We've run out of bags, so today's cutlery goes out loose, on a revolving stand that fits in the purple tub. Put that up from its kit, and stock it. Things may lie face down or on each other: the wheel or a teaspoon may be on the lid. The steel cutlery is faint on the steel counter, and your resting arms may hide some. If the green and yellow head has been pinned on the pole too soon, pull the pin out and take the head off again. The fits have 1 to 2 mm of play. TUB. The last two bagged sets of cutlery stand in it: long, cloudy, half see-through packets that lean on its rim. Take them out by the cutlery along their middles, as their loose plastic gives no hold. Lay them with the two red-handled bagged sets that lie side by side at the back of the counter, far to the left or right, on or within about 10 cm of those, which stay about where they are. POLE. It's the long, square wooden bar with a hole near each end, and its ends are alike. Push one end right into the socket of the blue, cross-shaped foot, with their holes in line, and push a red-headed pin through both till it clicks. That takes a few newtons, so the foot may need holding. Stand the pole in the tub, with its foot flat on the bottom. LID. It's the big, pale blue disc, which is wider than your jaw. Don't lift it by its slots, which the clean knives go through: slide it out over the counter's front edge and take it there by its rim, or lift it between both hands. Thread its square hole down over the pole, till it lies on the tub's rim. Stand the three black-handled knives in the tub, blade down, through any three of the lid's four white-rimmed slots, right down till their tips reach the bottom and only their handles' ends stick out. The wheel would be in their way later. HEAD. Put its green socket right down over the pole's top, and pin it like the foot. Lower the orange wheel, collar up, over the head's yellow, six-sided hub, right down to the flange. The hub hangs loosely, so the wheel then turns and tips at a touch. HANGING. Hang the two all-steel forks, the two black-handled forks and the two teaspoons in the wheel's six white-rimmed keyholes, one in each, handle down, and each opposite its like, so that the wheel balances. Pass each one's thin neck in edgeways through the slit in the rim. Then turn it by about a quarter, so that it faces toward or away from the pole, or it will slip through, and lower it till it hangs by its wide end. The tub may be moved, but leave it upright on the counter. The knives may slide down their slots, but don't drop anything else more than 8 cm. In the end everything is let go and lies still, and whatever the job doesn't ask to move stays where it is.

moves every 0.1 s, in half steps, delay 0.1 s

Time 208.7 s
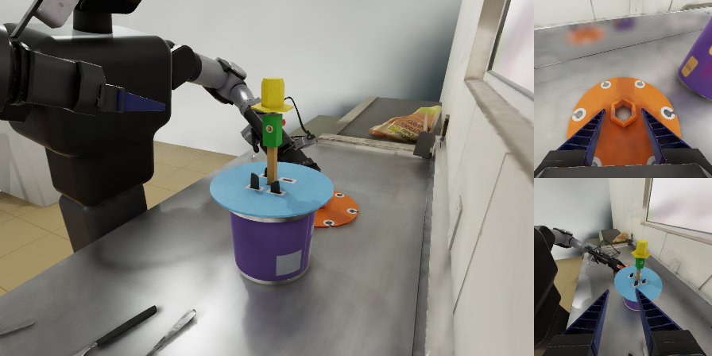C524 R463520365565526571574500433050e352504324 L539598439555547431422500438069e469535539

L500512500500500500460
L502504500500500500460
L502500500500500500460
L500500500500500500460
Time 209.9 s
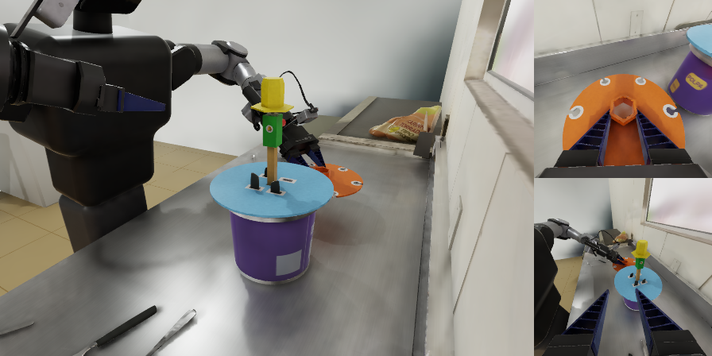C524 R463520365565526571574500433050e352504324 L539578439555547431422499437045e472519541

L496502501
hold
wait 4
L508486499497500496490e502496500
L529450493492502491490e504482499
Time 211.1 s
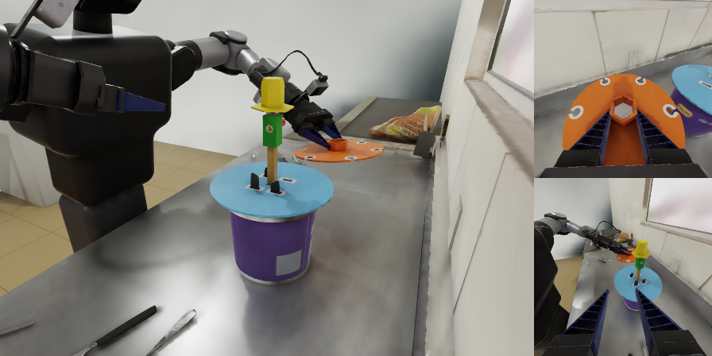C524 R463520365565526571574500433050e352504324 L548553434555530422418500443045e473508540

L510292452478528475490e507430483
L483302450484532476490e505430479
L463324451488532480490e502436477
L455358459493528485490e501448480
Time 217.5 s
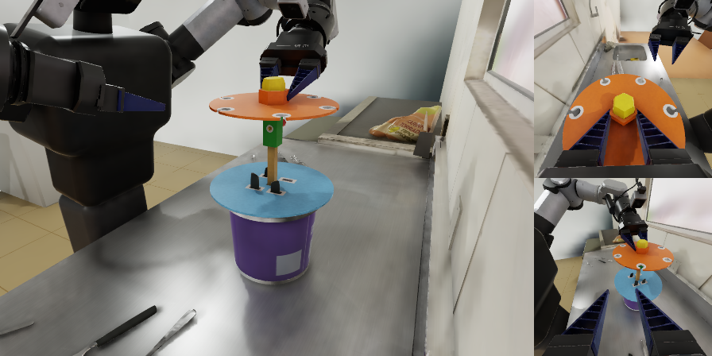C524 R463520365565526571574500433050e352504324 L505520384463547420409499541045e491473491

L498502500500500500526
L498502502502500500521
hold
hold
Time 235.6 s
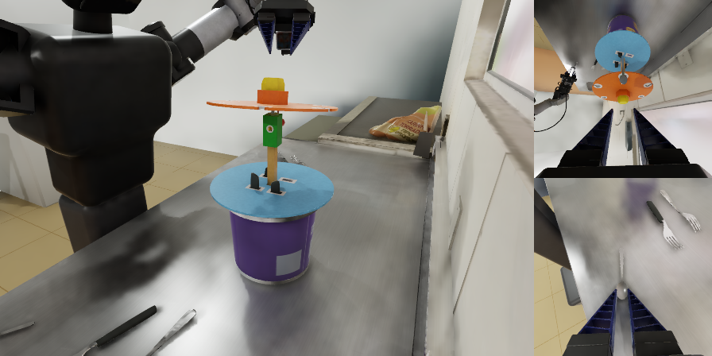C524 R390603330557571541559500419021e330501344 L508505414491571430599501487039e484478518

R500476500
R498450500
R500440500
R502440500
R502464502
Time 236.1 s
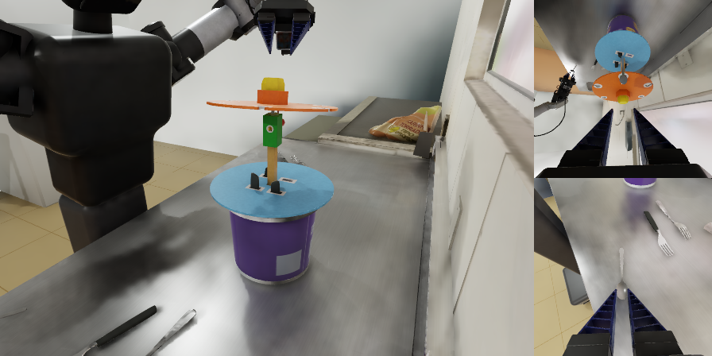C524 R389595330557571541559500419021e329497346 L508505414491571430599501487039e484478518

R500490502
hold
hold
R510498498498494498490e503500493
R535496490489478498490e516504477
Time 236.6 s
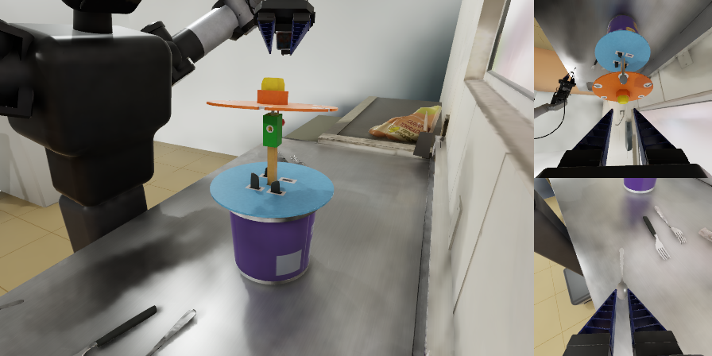C524 R389591330557571541559500419021e329495347 L508505414491571430599501487039e484478518

R573488477477456494490e533506454
R612476467463438488490e552506436
R645462459451424484490e571502427
R675440458438414480490e589494426
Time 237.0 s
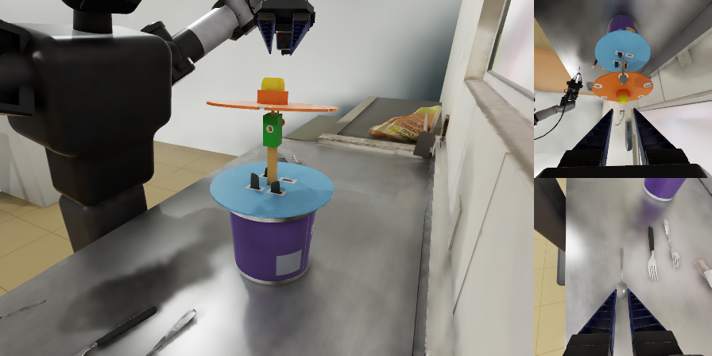C524 R406588324544578544583482448021e337495337 L508505414491571430599501487039e484478518

R701412464429408474490e604480432
R720380481422404469490e615464446
R726348506415406466490e620450464
R724322539414410462490e615438485
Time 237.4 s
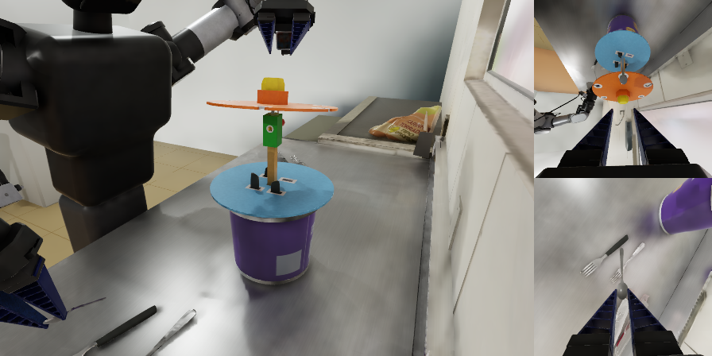C524 R448568318535591523587459528021e359490325 L508505414491571430599501487039e484478518

R704310577416416459490e606432504
R676304602420426459490e589426523
R636320621431436461490e574430532
R600346621444446467490e555442535
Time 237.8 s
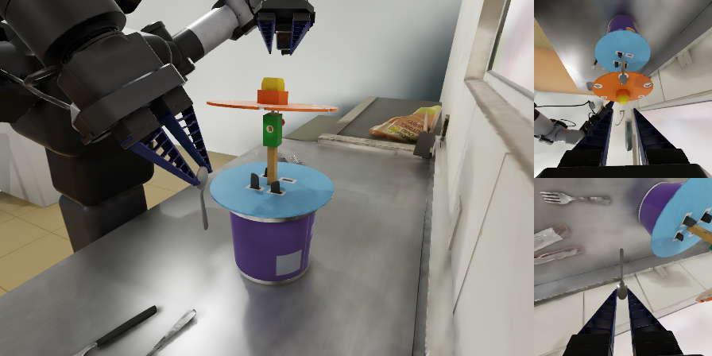C524 R489529334556583494541478589021e380476325 L508505414491571430599501487039e484478518

R564386601457460475490e538456532
R535432565475478484490e522474521
R511476529491492493490e508490509
R501496506
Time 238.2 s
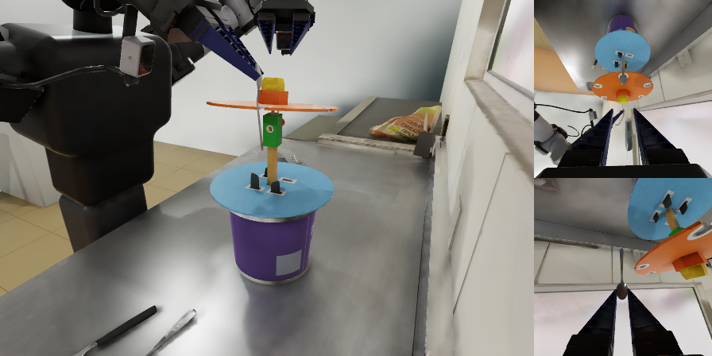C524 R501509351570570489516499599021e388468331 L508505414491571430599501487039e484478518

hold
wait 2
R501506508498498500490
R504514513
R505520517
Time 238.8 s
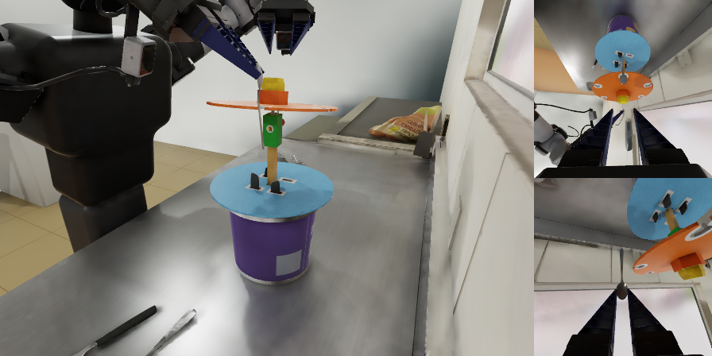C524 R501509352571570489516500599021e388468331 L508505414491571430599501487039e484478518

R503520518496498503490
R503516518
R503510516
R500506514
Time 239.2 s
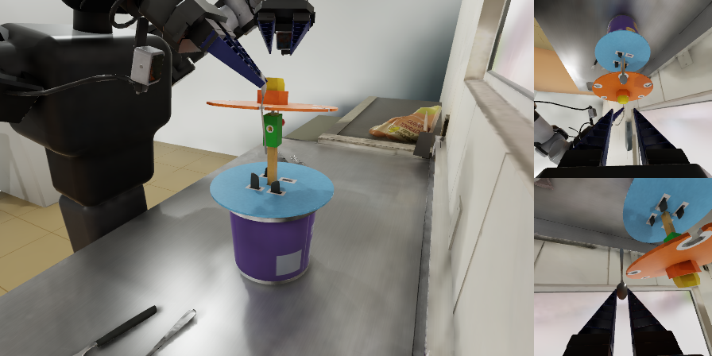C524 R502512355570570489515501599021e391467332 L508505414491571430599501487039e484478518

R501504516
R503504516
R502502514
R500500512
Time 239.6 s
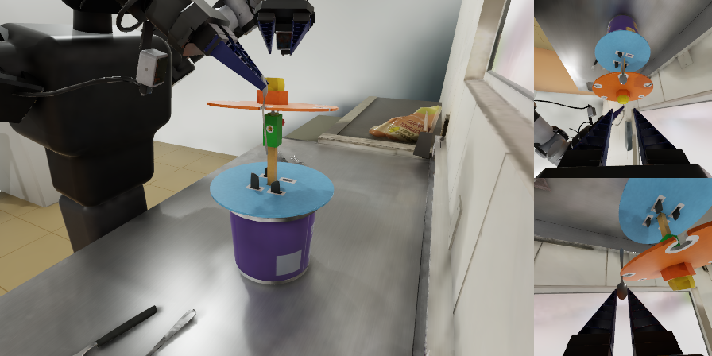C524 R502513358570571489515501599021e392466333 L508505414491571430599501487039e484478518

R500500510
R502500512
R502502512
R500500510
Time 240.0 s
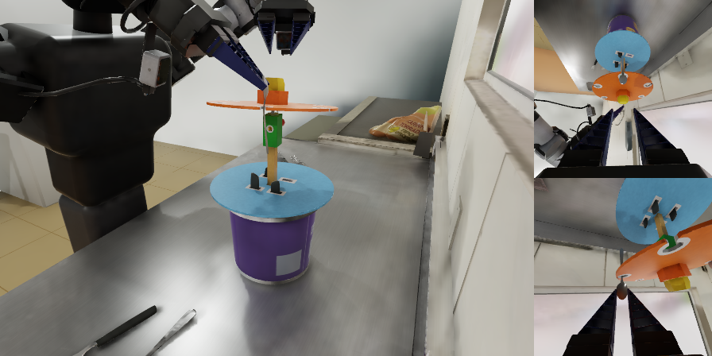C524 R503514360570571489515501599021e393465334 L508505414491571430599501487039e484478518

R499500506
R500498502
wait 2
R485498507500484500490
R469500511500468500490
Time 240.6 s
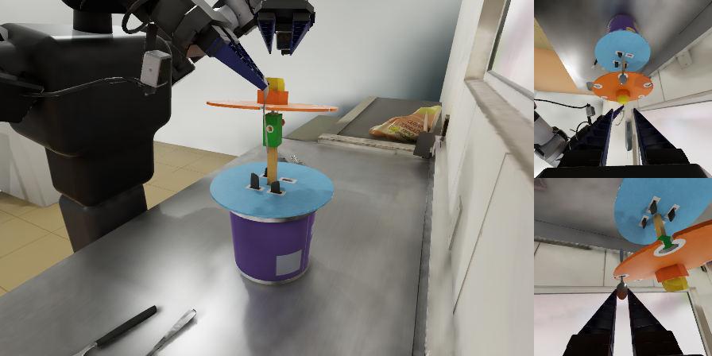C524 R502514361570571490512502599021e392466333 L508505414491571430599501487039e484478518

R464502512502464500490
R464502516502464500490
R467504518502464500490
R469506519502464500490
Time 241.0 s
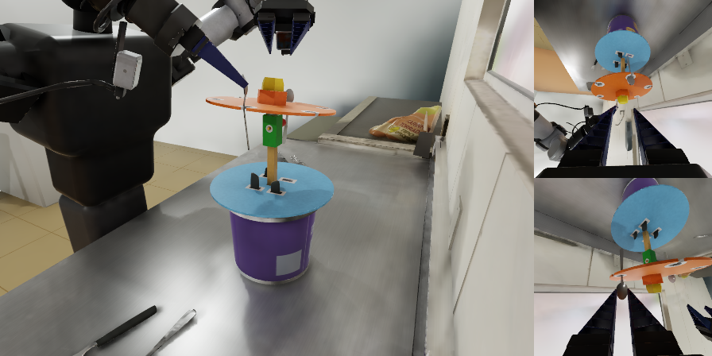C524 R494514365570571510484502599021e383472328 L508505414491571430599501487039e484478518

R471508521502464500490
R473510521502464500490
R475512522502464500490
R475512522502466500490
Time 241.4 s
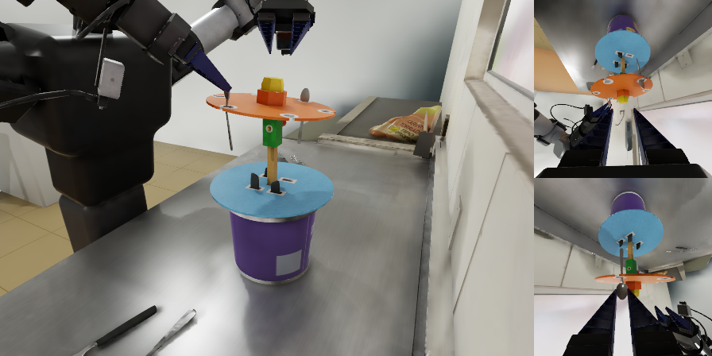C524 R488516371564571530456502590021e378477325 L508505414491571430599501487039e484478518

R488506510502482500521
R500502498502498500521
R502500498500500500516
hold
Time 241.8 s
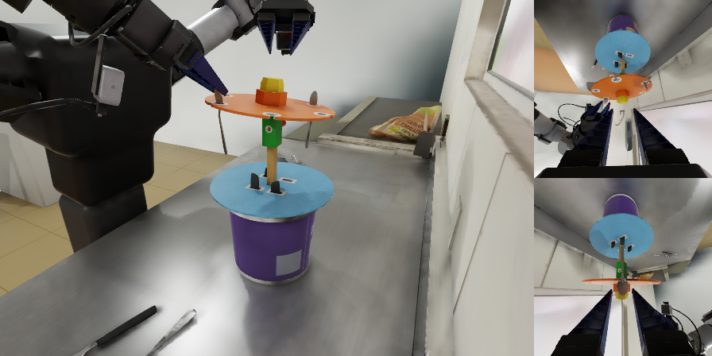C524 R485517373560570538446501584038e377478324 L508505414491571430599501487039e484478518

hold
hold
hold
R487468494
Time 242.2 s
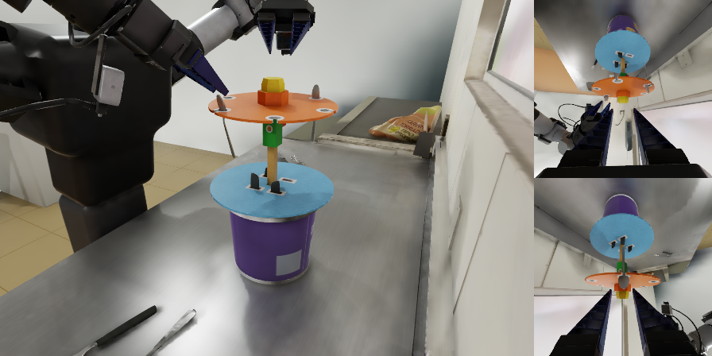C524 R485517373560570538446501584040e377478325 L508505414491571430599501487039e484478518

R475436486
R476416480
R474420480
R486452490
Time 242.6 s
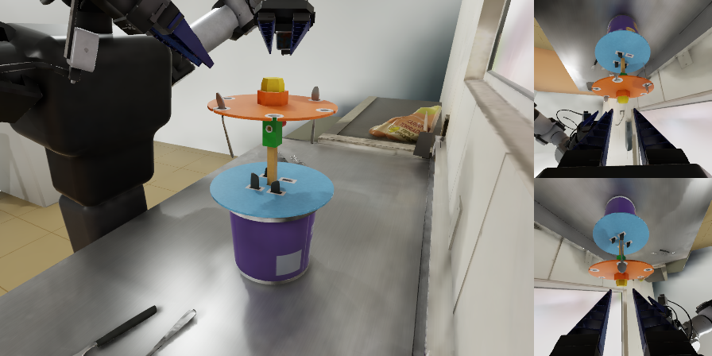C524 R480505370559571538446501584040e375478325 L508505414491571430599501487039e484478518

R499482496
R500500500
hold
hold
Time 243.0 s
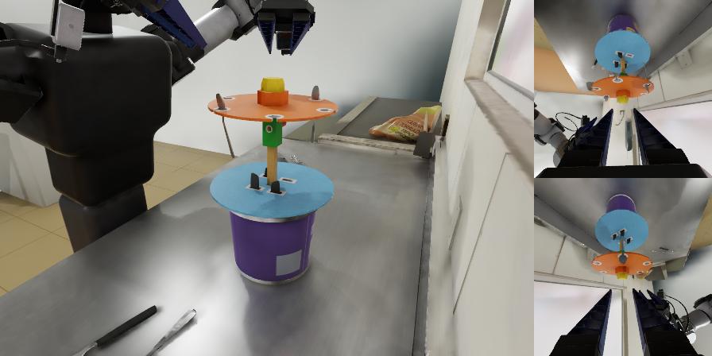C524 R479501369560570538446501584040e374477325 L508505414491571430599501487039e484478518

L503504504501496504500e498502502
L514520512503486518500e501506506
L531544525504474536500e503514508
L547568539506462550500e504520513
L560588553509450563500e505524515
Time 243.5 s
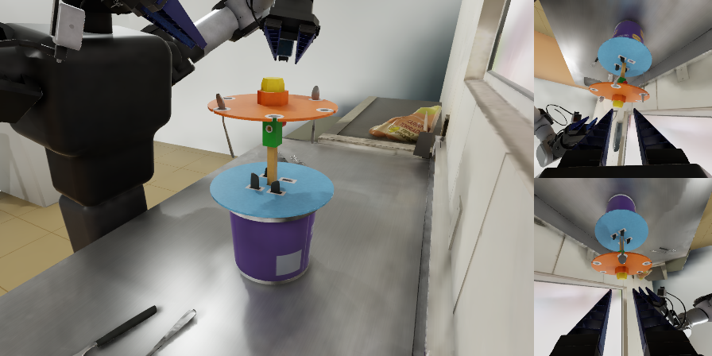C524 R479501369560570538446501584040e374477325 L513511417487570430598520501039e484480520

L564604568510440573500e503528518
L568620588514430581500e500532522
L563632607515424587500e496532525
L558642626515416591500e493532528
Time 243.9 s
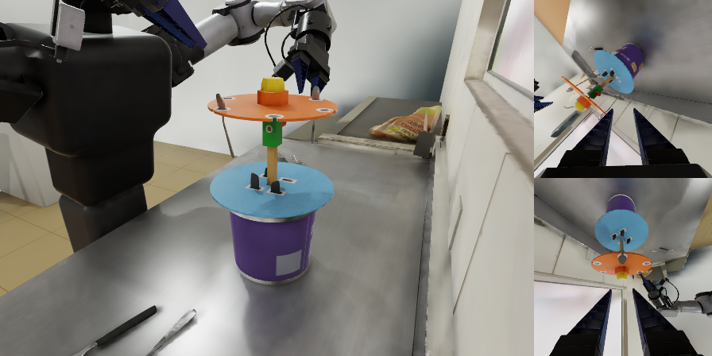C524 R479501369560570538446501584040e374477325 L525533433481566428561566544039e484486524

L547648646518410592500e489532530
L532648663519408590500e483528531
L514646680519406586500e479524532
L496636691520406580500e475520531
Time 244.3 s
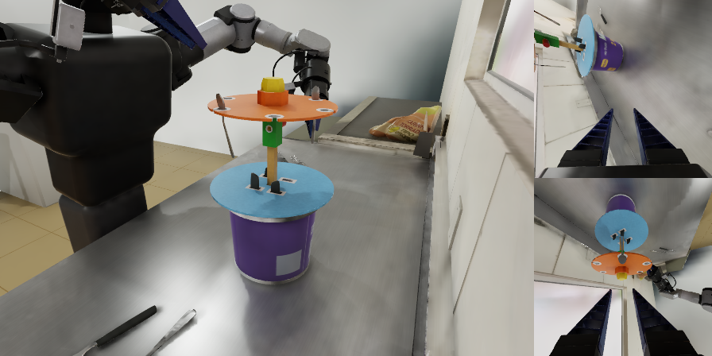C524 R479501369560570538446501584040e374477325 L534562463487563424470571564039e481492530

L476624697521406574500e472514529
L460606693521410565500e470508527
L449588689520418557500e473506523
L444568674518426548500e477504518
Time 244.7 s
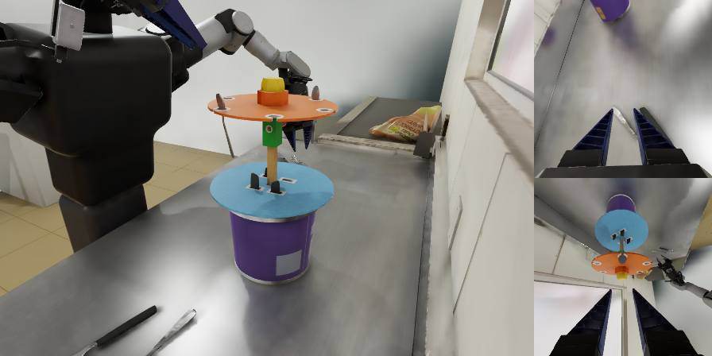C524 R479501369560570538446501584040e374477325 L530586503503571429408530526039e475495537

L439550654519436539500e476500516
L444534625516448532500e480498514
L458520590512462522500e487498508
L473510553508480511500e491498506
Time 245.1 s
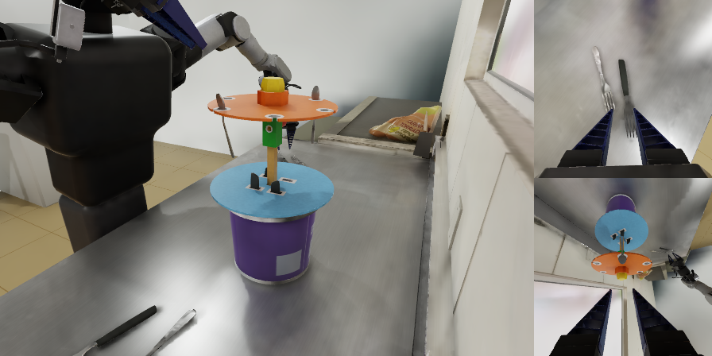C524 R479501369560570538446501584040e374477325 L519595532511580441401503484039e471495540

L489504520503492504500e494500503
L497502505
hold
hold
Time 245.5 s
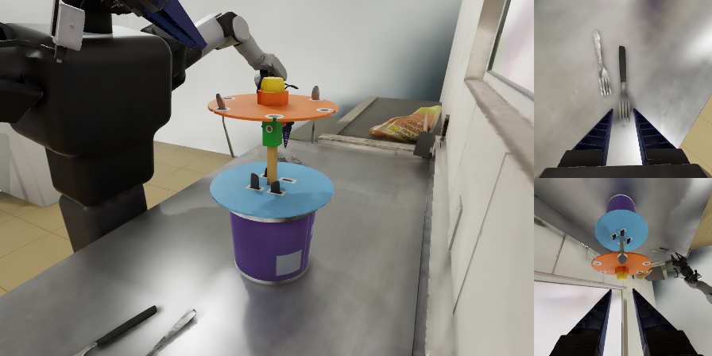C524 R479501369560570538446501584040e374477325 L516596537512582444402500478039e470495540

hold
L500512498
L498522498500498500500
L492526501
L492526501500496502500
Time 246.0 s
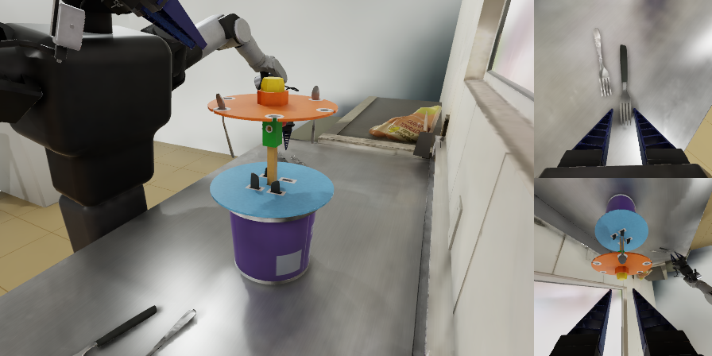C524 R479501369560570538446501584040e374477325 L517598537513582444403500477039e472496539

L494520501
L492516503
L496512503
L498508502
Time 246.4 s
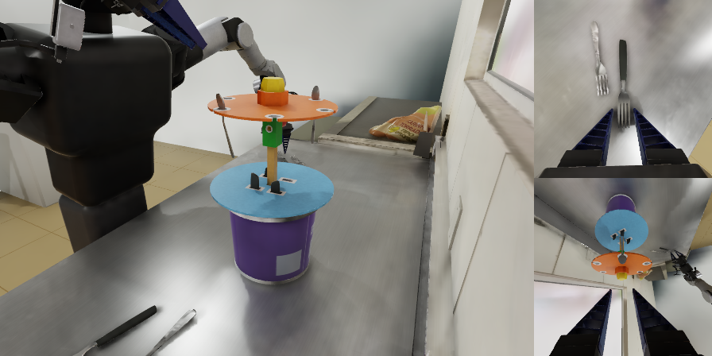C524 R479501369560570538446501584040e374477325 L516602537514581444403500476039e474498539

L498504502502500500460
L498502502502500500460
L498500500500500500476
L500500500500500500478
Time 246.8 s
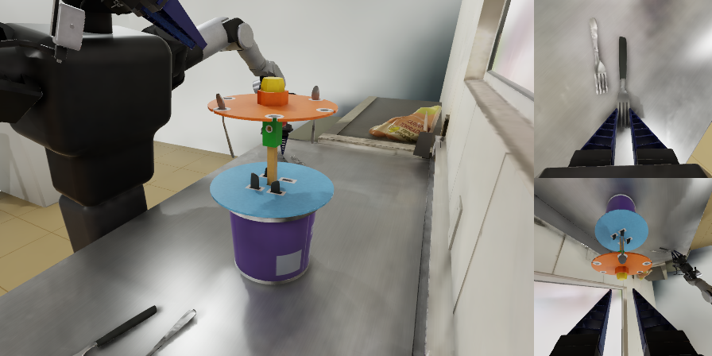C524 R479501369560570538446501584040e374477325 L516603537514582444403500476023e473498539

L500500500500500500478
L498500500500500500478
L500476500
L500450500
L508438497
L507440493
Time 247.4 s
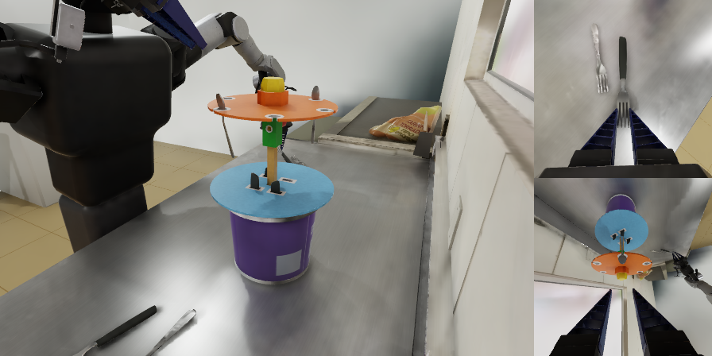C524 R479501369560570538446501584040e374477325 L515596538513583445403499475023e469494541

L505464493
L505488495
hold
hold
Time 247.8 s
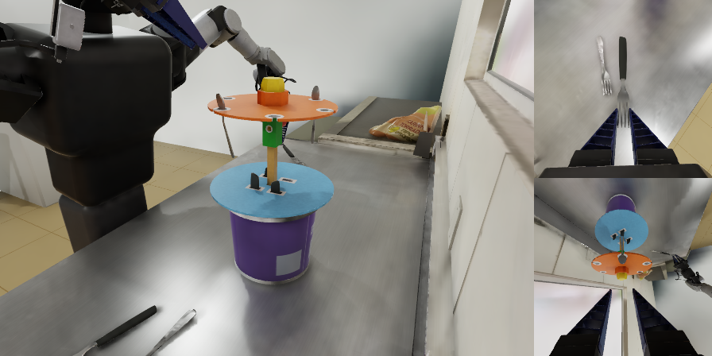C524 R479501369560570538446501584040e374477325 L516590537514582444403500476023e464491542

hold
L507498483495506497490e504502499
L520492436488518490490e508504497
L534478377477532482490e513504494
L538458317465548471490e521506490
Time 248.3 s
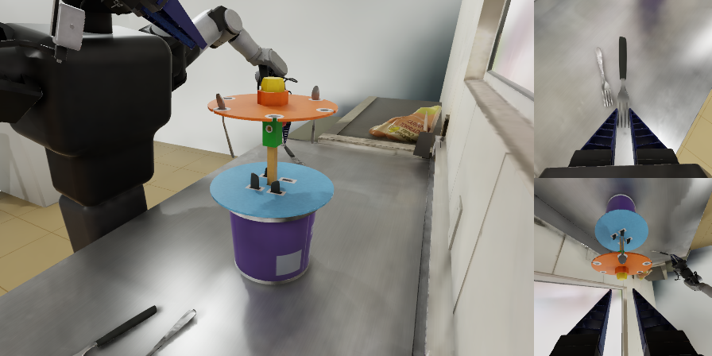C524 R479501369560570538446501584040e374477325 L518589528513578438401504485023e466492542

L531430276457558463490e524506488
L511402253452566457490e526504485
L484374247449572450490e530504483
L446352256446574446490e529500481
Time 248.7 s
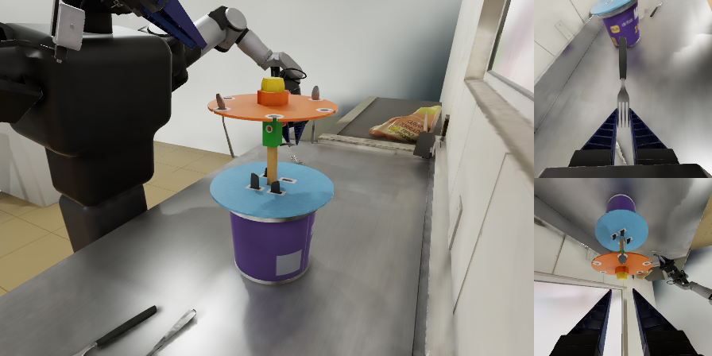C524 R479501369560570538446501584040e374477325 L523572481498552415409534523023e471493539

L412342280446574446490e529496479
L385342315447572448490e529494477
L368352356451566451490e524490476
L365372395456558457490e519486479
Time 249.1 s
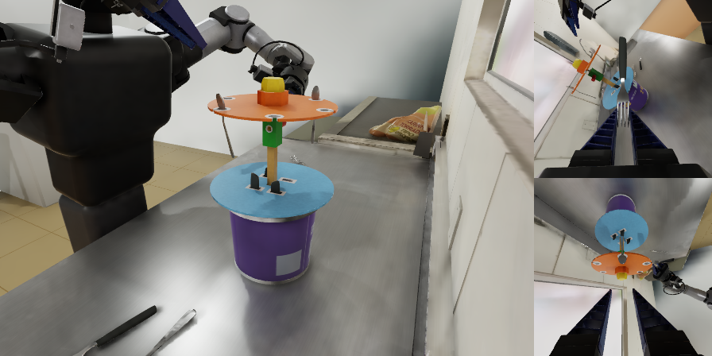C524 R479501369560570538446501584040e374477325 L503540438465524409450577539023e476492535

L377400430463548464490e515486481
L400432460473536474490e510488486
L440460480485522486490e505492491
L476486492495508495490e503496495
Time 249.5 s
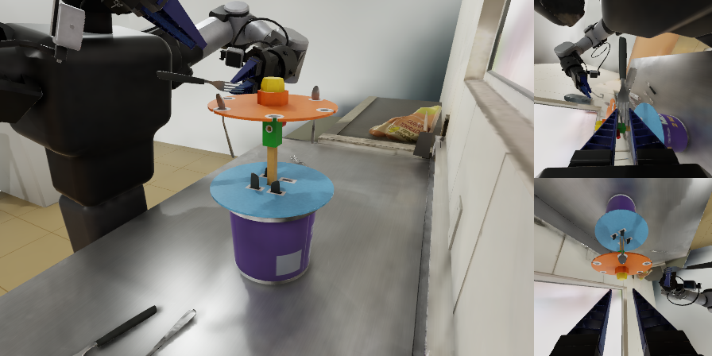C524 R479501369560570538446501584040e374477325 L481521425443514419482594529023e479490531

L494496499
hold
hold
hold
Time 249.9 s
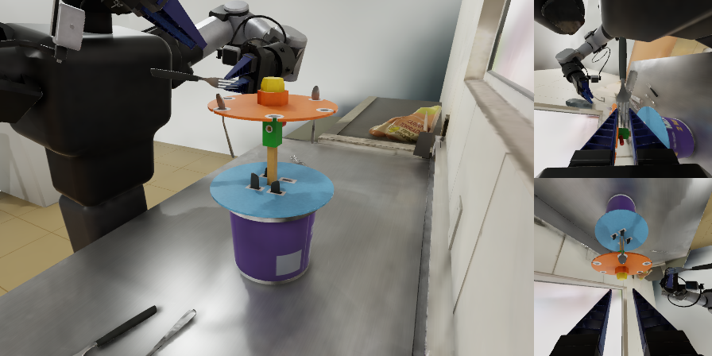C524 R479501369560570538446501584040e374477325 L479520424441514420484595528023e479489531

hold
L497502496499502492490e503498495
L492504487493510473490e510496488
L484506476487522445490e519494479
L484504466479530422490e524490472
L488498455470538408490e527490465
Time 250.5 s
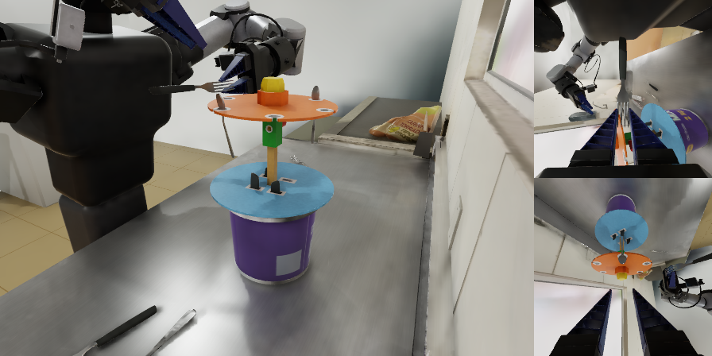C524 R479501369560570538446501584040e374477325 L476521421438527426516596521023e482488528

L491490447463542399490e528488461
L496476440456544398490e526490461
L498464440455546400490e524490461
L500452439454542408490e520492464
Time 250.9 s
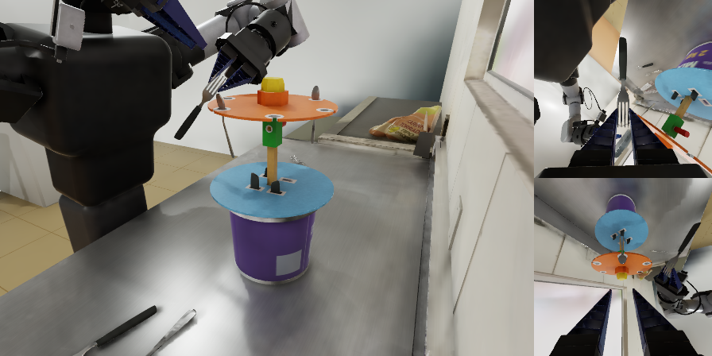C524 R479501369560570538446501584040e374477325 L475519410447552433580557481023e487486520

L499448445459534424490e515494469
L497454456468526445490e512496478
L498470474480516467490e508498485
L500488490492506487490e503500495
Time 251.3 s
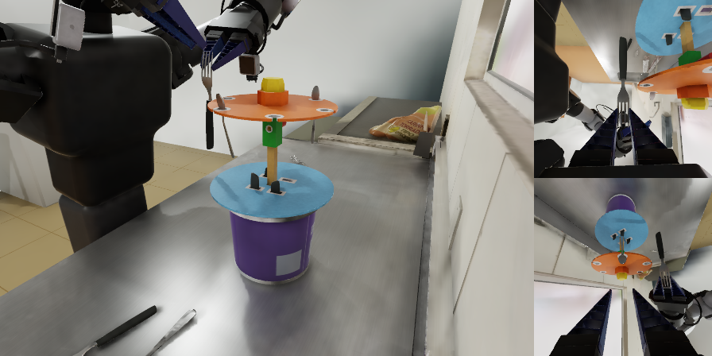C524 R479501369560570538446501584040e374477325 L475511400459558430588504452023e490484514

hold
hold
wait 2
L507504495
L513510494500500502490
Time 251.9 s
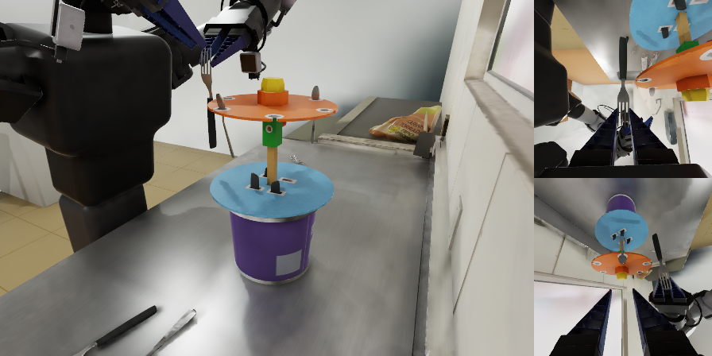C524 R479501369560570538446501584040e374477325 L475510399460558429587500451023e490485514

L513512494
L511510494
L511506494e497486492
L511506496e497486492
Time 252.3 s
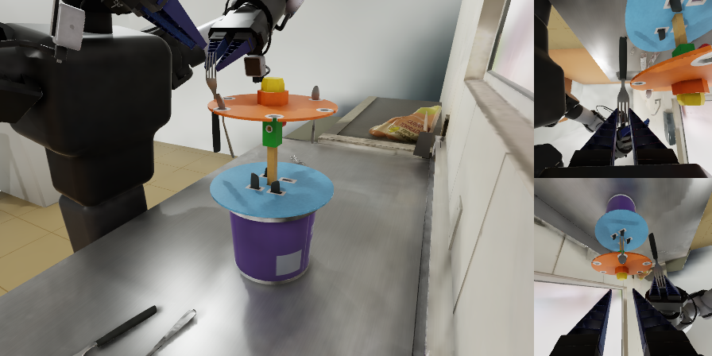C524 R479501369560570538446501584040e374477325 L477512398459557429587501451023e492485512

L510504496
L507502495
L509500494
L510502496
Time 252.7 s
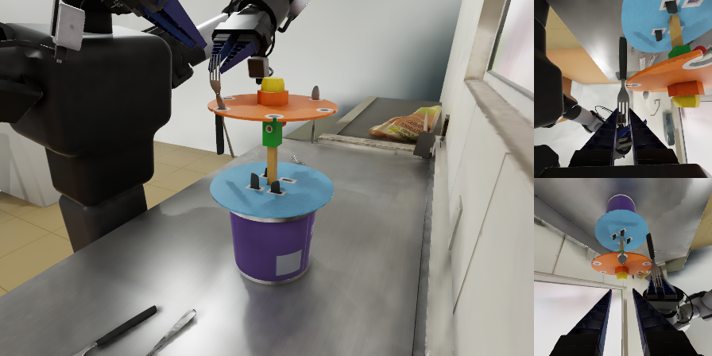C524 R479501369560570538446501584040e374477325 L479512397459557429587500451023e491484511

L508502497
L506502499
L506502499
L508502497
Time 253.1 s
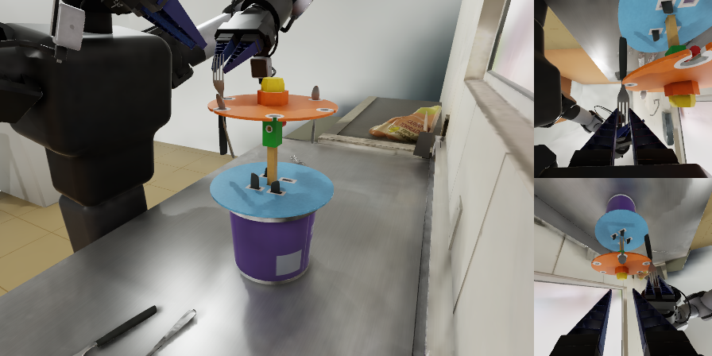C524 R479501369560570538446501584040e374477325 L481512396460557429587500451023e492484510

L508502497
L508502497
L506502497
L506502497
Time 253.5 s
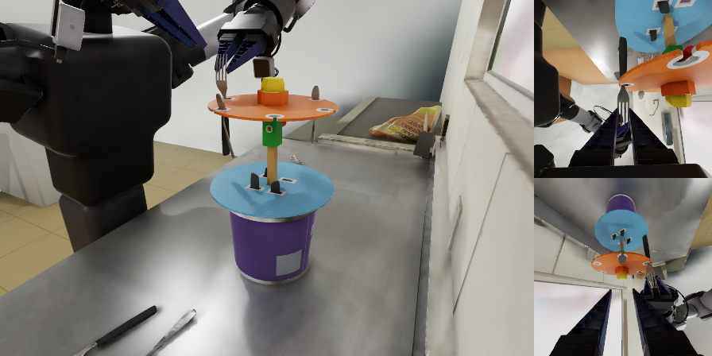C524 R479501369560570538446501584040e374477325 L482512395460557429587500451023e493484509

L506504499
L508504499
L508502497
L504502497
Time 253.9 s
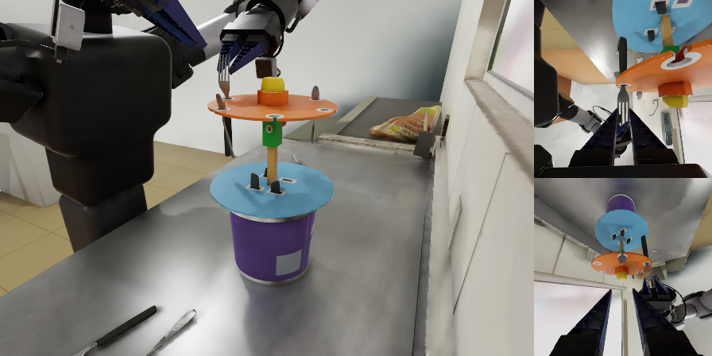C524 R479501369560570538446501584040e374477325 L483512395459557429587500451023e493484508

hold
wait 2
L508502511500492502490
L516500520500484502490
L514500520502484500490
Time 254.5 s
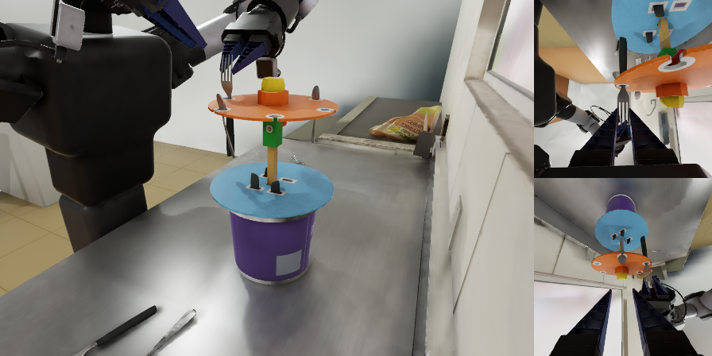C524 R479501369560570538446501584040e374477325 L485512396462557427589501455023e492484510

L513500518500484500490
L516500520500482500490
L516502520500484500490
L515500516500484500490
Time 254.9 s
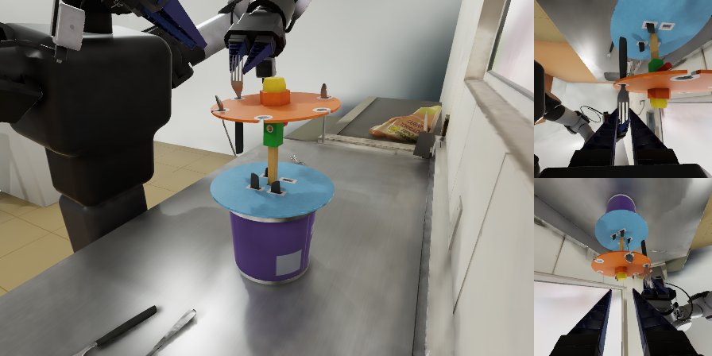C524 R479501369560570538446501584040e374477325 L489513400472557423594502466023e488484517

L519500517500482500490
L516500513500486498490
L518502513500484500490
L520502513500482500490
